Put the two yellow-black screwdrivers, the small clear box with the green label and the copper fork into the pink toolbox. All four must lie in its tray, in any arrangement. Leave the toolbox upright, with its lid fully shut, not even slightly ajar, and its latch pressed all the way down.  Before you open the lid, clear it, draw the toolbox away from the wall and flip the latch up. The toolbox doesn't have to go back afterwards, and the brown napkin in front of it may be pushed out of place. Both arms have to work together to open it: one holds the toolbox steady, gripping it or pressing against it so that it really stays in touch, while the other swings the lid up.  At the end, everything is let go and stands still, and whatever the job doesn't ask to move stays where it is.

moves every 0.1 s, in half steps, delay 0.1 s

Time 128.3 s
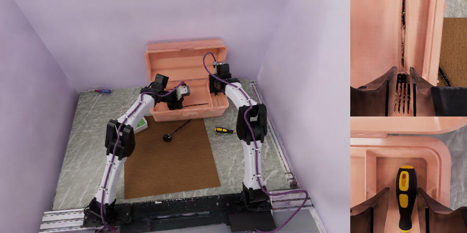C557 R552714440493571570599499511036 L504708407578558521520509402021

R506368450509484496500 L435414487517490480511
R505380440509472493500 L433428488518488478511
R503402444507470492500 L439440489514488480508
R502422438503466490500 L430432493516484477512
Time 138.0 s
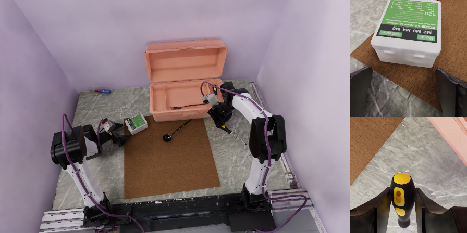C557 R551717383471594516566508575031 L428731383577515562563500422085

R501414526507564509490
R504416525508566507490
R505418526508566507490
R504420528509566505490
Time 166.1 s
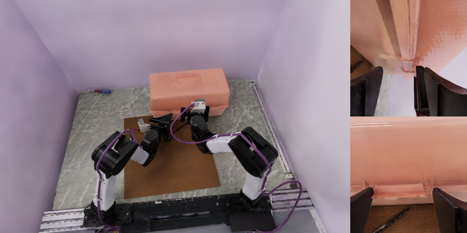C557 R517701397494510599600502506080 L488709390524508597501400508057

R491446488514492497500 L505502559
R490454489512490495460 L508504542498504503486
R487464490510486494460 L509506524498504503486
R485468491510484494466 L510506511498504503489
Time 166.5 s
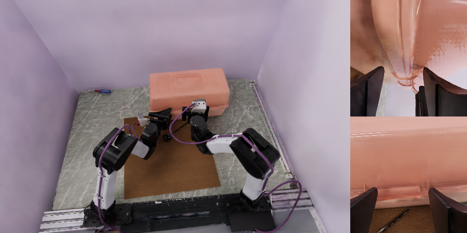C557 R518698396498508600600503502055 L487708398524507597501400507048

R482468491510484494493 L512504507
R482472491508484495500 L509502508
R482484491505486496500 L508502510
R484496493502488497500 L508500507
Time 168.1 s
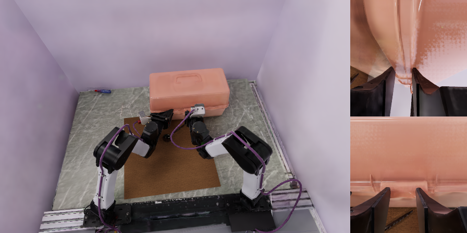C557 R515701395490500599599501510035 L489708399528508596501400508023

R501536526494504499500 L495502497
R500532531494504499500 L494502494
R501526529494504499500 L496504495
R505520526496504500500 L496504495
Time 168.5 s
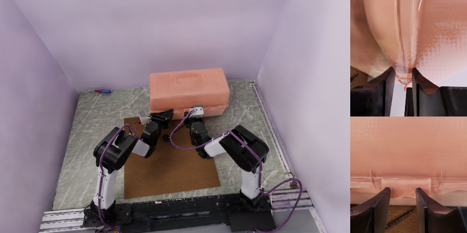C557 R514704396489502599599500511035 L489708399528508596501400508023

R507518523496504500500 L494502494
R507518520496506500500 L494504494
R507516520496506500500 L496502495
R507518520496506500500 L496504495
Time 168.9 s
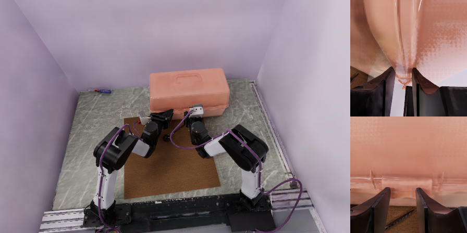C557 R514704396488502599599500512035 L489708399528508596501400508023

R508518518496506500500 L496504495
R509516512496506500500 L496504495
R509512505496504500500 L496504495
R507512504 L496504495
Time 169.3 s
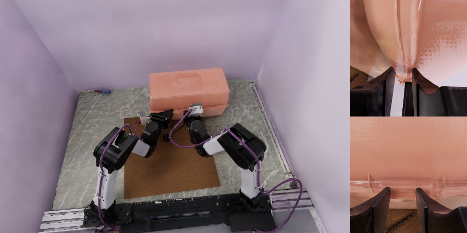C557 R514704398489501599599500511035 L489708399527508596501400508023

R507512504 L496502495
R507512504 L496504495
R507512504 L496504495
R507512504 L498502496
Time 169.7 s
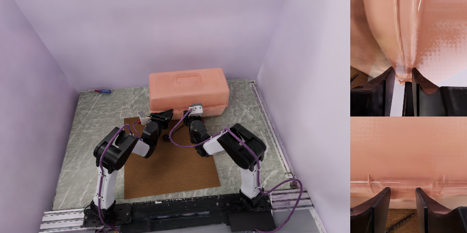C557 R514704398489501599599500511034 L489708399527508596501400508023

R508512502 L498502496
R508512502 L499502495
R508512502 L499502495
R508512502 L499502495
R509512501 L500502496
R509510501 L500502496
R509510501 L500502496
R511510490 L500502496497502501518
R511510478 L500502496497502501518
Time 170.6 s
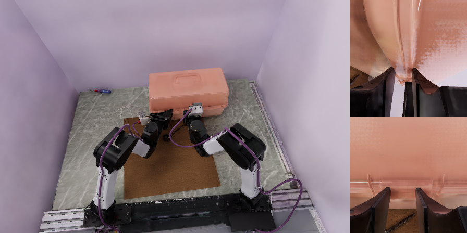C557 R514704398489502599599501511034 L489708399526508596502400508023

R513508466492502498523 L496498479493502500537
R514504457488502497523 L499480471493504496522
R515502451486502496517 L500472465494504494515
R508488458493502500500 L509458477502506489500
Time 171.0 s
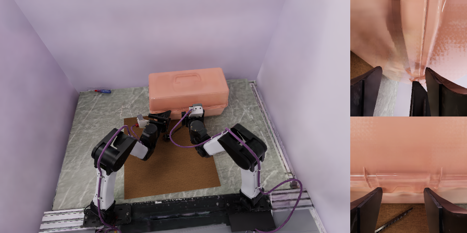C557 R515707397490507599599499510056 L485713395523516596507401515059

R504478463498502503523 L515454483504506486521
R499480462498500503523 L516460484502506485521
R497482459498498503518 L516462481502506485516
R497476459 L517456482503506483500
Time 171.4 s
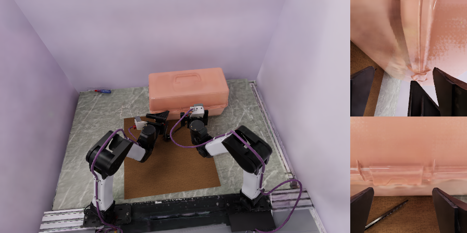C557 R517707395492511599600498508079 L483712392522519596508402517080

R496474460500498504500 L519454483504506481500
R496476460 L519456483502506480500
R495478462 L518458485501506482500
R495480465 L521460492504508481500
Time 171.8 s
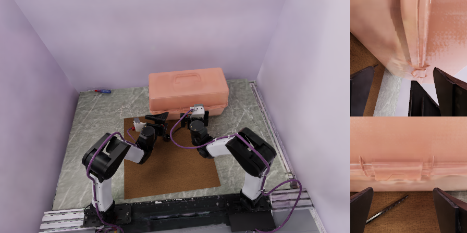C557 R517706392492513599600498508080 L483711389521521595508402519080

R497482470 L523460497506508482500
R497482473 L523464500506508482500
R496480475504498505500 L523466500506508482500
R496478475504498505500 L523464500506508482500
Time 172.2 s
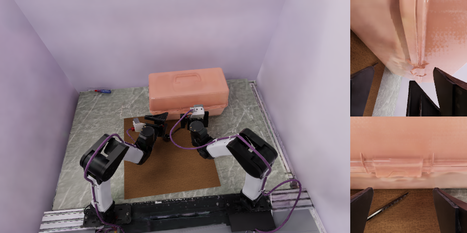C557 R517707391492514599600497508080 L482711388521522595508402520080

R496478479504498505500 L523462500507508484500
R497484489 L523464500507506484500
R499496497 L521466501508506486500
R500504500 L517470503508504491500
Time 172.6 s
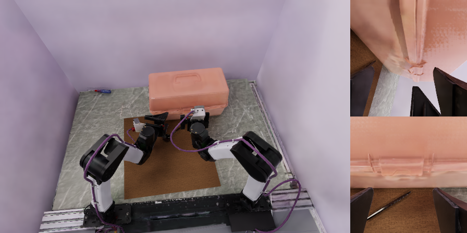C557 R517703388491512599600499509080 L483710388523521595505402521080

R500504500 L510474506507504492500
L505480508507502497500
L503484507
L501490505
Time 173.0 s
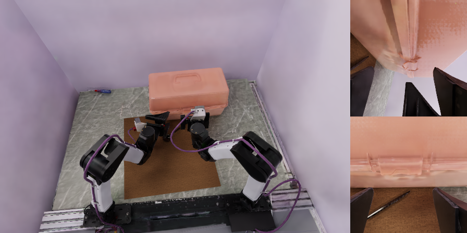C557 R517703388491512599600499509080 L485707388526518595501402518080

L498496503
L496500502
L496502502
hold
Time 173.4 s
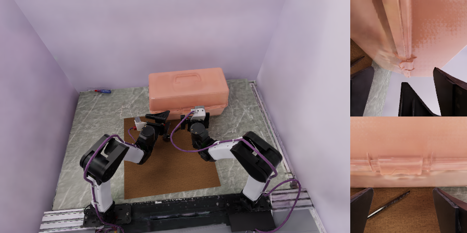C557 R517703388491512599600499509080 L486706388526517595500401517080

hold
hold
L498504499
L500504500
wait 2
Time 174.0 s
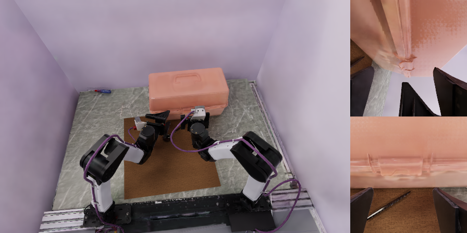C557 R517703388491512599600500509080 L486706388526516595501401517080

hold
hold
hold
hold
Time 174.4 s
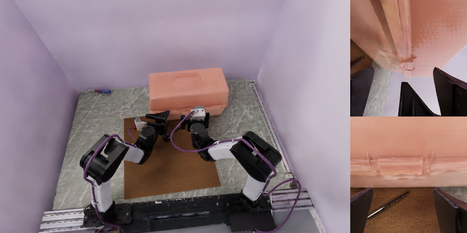C557 R517704388491512599600499509080 L486706388526516595501401517080

hold
hold
L498504499
hold
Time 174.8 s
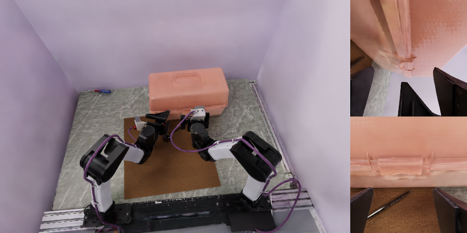C557 R517704388491512599600499509080 L486706388526516595501401517080

hold
L498504499
hold
hold
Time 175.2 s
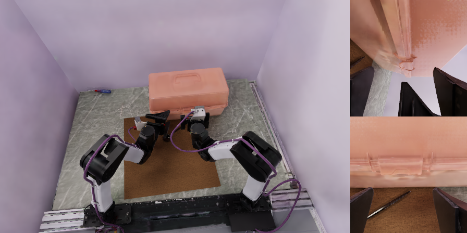C557 R517704388491512599600499509080 L486706388526516595501401517080

hold
hold
hold
hold
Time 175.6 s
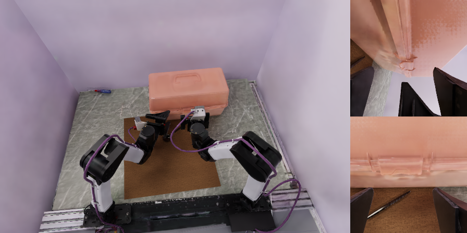C557 R517704388491512599600499509080 L486706388526517595501401517080

done
